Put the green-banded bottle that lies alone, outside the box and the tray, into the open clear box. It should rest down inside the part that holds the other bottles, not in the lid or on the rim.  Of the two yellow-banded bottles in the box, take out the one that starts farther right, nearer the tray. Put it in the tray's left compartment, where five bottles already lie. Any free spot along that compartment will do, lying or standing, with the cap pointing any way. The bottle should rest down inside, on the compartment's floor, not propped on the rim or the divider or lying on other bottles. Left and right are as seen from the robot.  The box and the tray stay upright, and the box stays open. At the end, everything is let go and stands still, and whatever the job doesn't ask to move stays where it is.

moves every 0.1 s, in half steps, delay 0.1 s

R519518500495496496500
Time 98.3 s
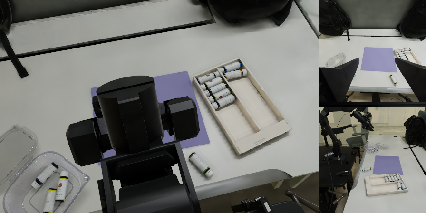C563 R483608302481566573596499526087

R536536499489494495500
R562562496480488490492
R575576496475484486492
R585590495470482482494
R585596495468482482500
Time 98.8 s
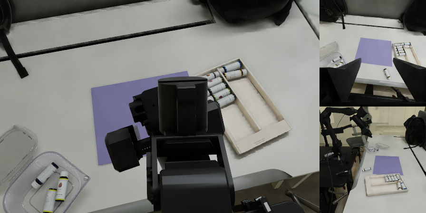C563 R496621302481577561594496535077

R585602495466480481491
R584606493462478480500
R575608494458474479489
R573608493457474476495
R563604494458474474490
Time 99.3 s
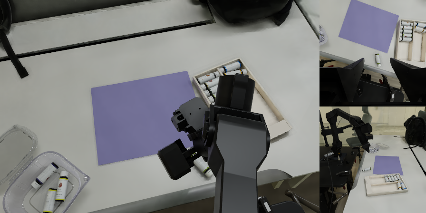C563 R518650300487596525583497556055

R549596496459474477500
R530572497468480482493
R517550499479486487500
R508524500490494493500
R504508501
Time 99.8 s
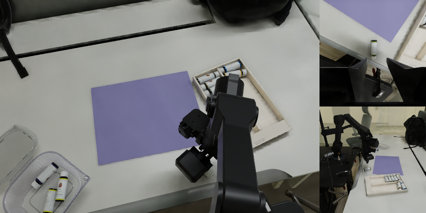C563 R525668299499600499573501568048

hold
hold
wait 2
R497518497
R497536497500502500500
R495562494499506502500
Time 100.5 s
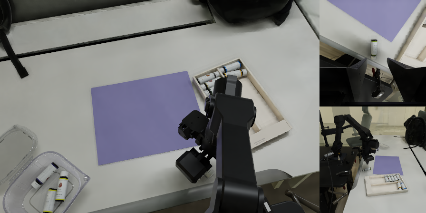C563 R525671298499600499573501568048

R495572496
R497566497
R499554497
R499538497
R498530499
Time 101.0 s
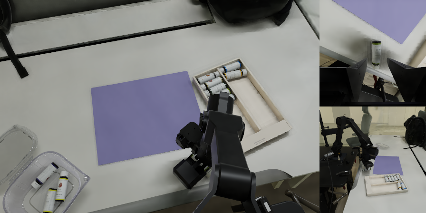C563 R524684297499600499575501567048

R500526500
R500526500
R500516500500502500465
R498506499500500500465
R500500500500500500480
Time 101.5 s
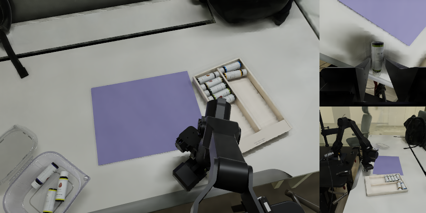C563 R524690297499600500575501567026

R500500500500500500495
R500500500500500500495
R500500500500500500495
R500500500500500500505
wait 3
R500474500500504500500
R500448500500508500500
R476420497500526500500
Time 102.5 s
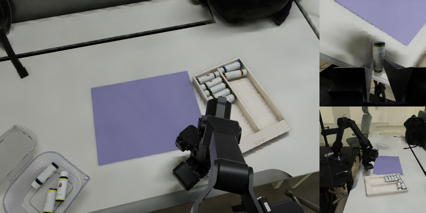C563 R524687298499600500576501565019

R454404492500544500500
R419414485501550498500
R396432478500546500500
R378458475500540500500
R374472474500536500500
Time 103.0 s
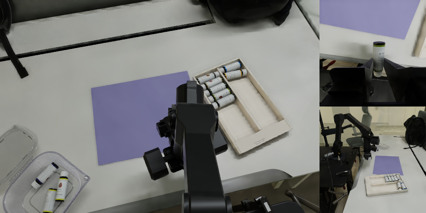C563 R504667294500600499595500532019

R370486472500532500500
R370492472500530500500
R370496474500530500500
R370498474500532500500
R370500472500530500500
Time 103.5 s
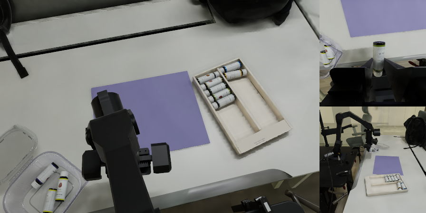C563 R471665287501600500600499506019

R368500472500528500500
R370502474500528500500
R372502475500530500500
R370504472500532500500
R370506472500534500500
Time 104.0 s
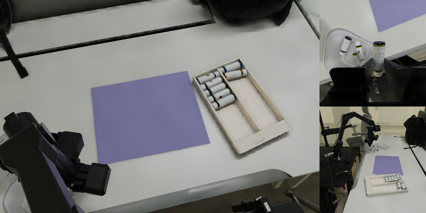C563 R439666280503600500598497481019

R380508475500536500500
R391508479500536500500
R419508483500530500500
R442506486500524500500
R472504496500512500500
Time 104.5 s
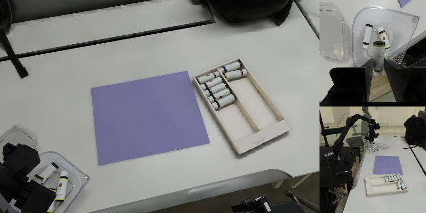C563 R416668275503600500590497457019

R490500497
hold
hold
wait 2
R497518501500506500500
R493538502500512500500
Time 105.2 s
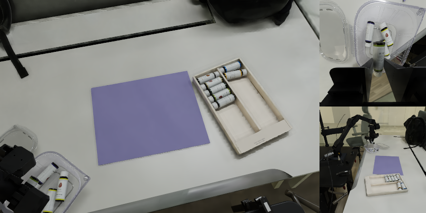C563 R414669275503600499588497453019

R493556502500514500500
R493564502500512500500
R497554501500506500500
R498538499
R497528501
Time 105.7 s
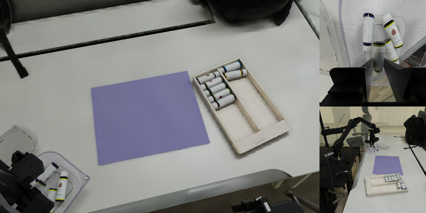C563 R413682275503600499584497445019

R499526502
R502526501
R500524500
R500514500
hold
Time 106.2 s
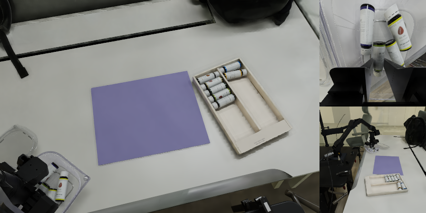C563 R413688275503600499584497445019

hold
hold
R500500500500500500514
R498500499500500500511
R500500500500500500507
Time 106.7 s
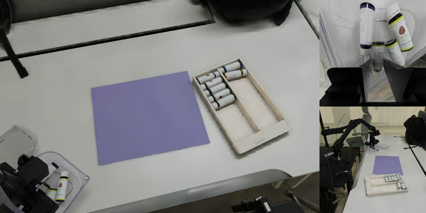C563 R413688275503600499584497445029

hold
hold
hold
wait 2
R500480500
R500460500
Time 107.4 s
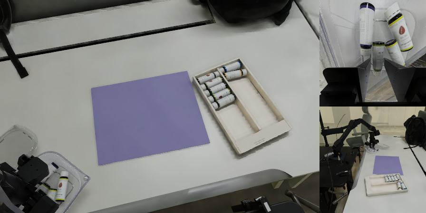C563 R413688275503600499584497445030

R501442503500484500500
R507434504501468498500
R527436515499452496500
R543444524499444496500
R560468535499446496505
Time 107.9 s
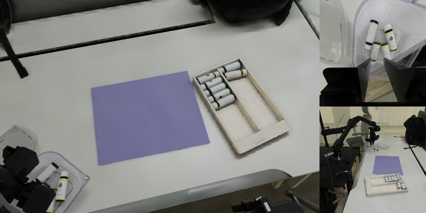C563 R416673277505600499594495467030

R565486539499452497505
R555498532499464497500
R541500523501474498500
R520500510501488498500
R507500504
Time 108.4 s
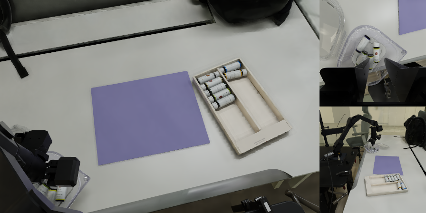C563 R428670285506600500600494499035

hold
hold
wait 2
R500526500
R500552500500498500500
R503568499
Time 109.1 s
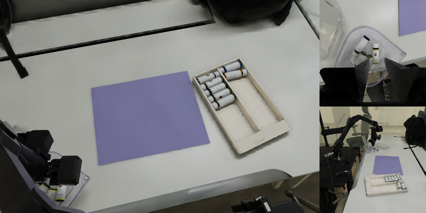C563 R429673285506600500600494500035

R502566501
R501552498
R501538498
R500530500
R502530501
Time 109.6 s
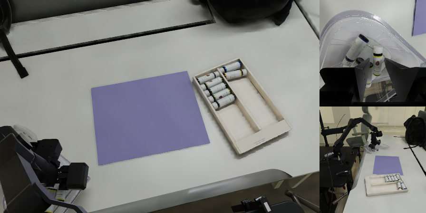C563 R429686285506600500600494501035

R503518499500498500478
R501506498500498500478
R501502498500500500491
R502500501500500500494
R502500501498500499494
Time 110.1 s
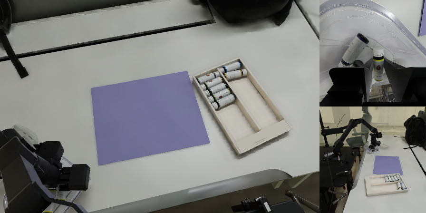C563 R429689285506600500600494502020

R500500500500500500494
R500500500500500500504
hold
hold
hold
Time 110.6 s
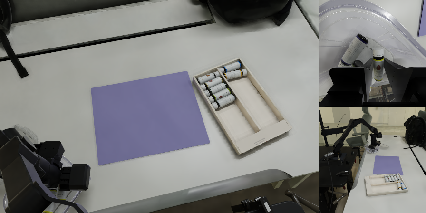C563 R429689285506600500600494502020

hold
R498474499
R500450500
R499416502500498500500
R500398500500494500500
R537402516502486501500
R579420529501482498500
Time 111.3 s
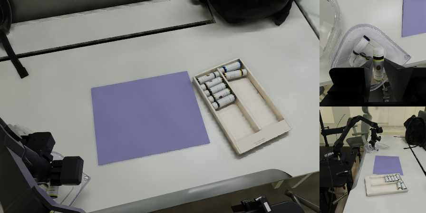C563 R430672285506600500600494505020

R610452543500484500500
R620470546500488500500
R627488544499490497500
R628492548500492500500
R626496545500492500500
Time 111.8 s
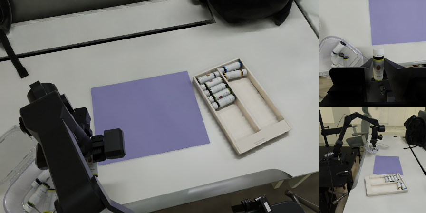C563 R460662297506600500598494517020

R624498545500490500500
R624500545501488498500
R626500547500488500500
R626500547500490500500
R628500548500490500500
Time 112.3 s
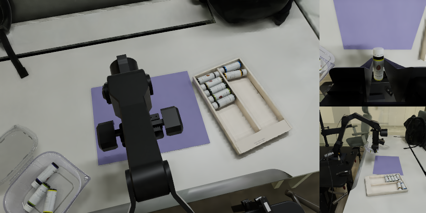C563 R492662309505600501597495526020

R624502547500490500500
R626504547500492500500
R626510547500492500500
R624514547500490500500
R624520545500488500500
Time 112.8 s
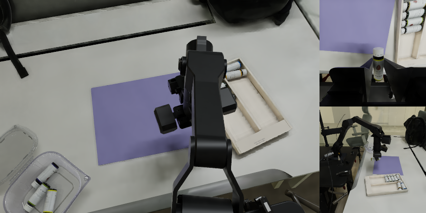C563 R523664321505600501594495533020

R624526545500488500500
R611532541500488500500
R599536537500488500500
R571534528503490499500
R548526519505494497500
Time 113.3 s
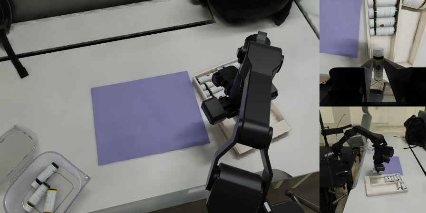C563 R549672330504600502590496542020

R522514509
R508504502
hold
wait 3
R498522499497500501500
R497548501495500503500
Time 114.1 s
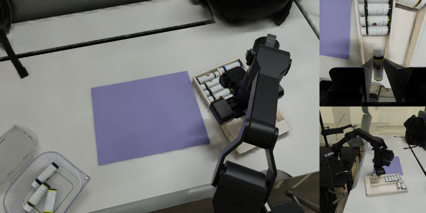C563 R552675332505600504590494543020

R497558501
R499556502
R500546500
R500538500
R501522498
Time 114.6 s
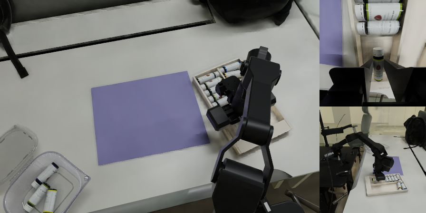C563 R551687332504600502590496543020

R498508499
R498500499
hold
hold
R500500500500500500514
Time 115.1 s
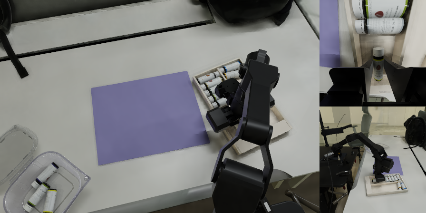C563 R551688332504600502590496543020

R500500500500500500513
R499500502500500500508
hold
hold
hold
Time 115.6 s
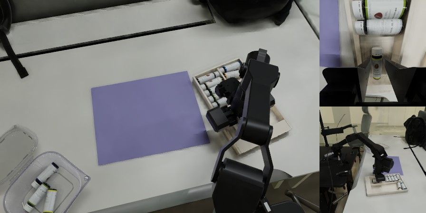C563 R551688332504600502590496543031

hold
R501478498
R498456499
R497430495501500498516
R494416492503500499516
R489412476501500498522
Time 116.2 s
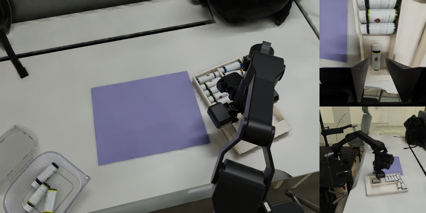C563 R550676331504600502590496543049

R485416462498500499514
R485436462499500502515
R488456471500500500505
R495480484
R499494496
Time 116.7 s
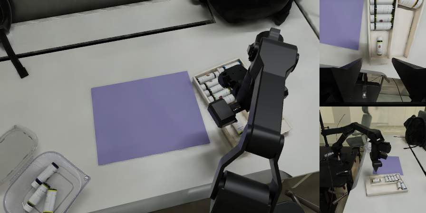C563 R548662324504600502590496543071

hold
hold
hold
hold
hold
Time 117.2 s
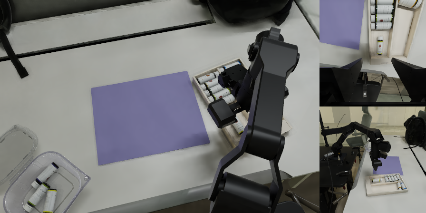C563 R548662324504600502590495543070

hold
hold
hold
hold
hold
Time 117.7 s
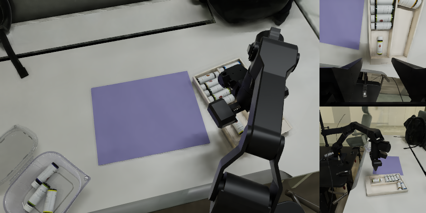C563 R548662324504600502590495543070

hold
hold
hold
hold
hold
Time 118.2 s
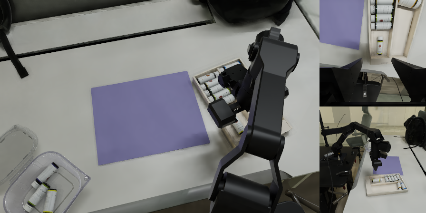C563 R548662324504600502590495543070

done
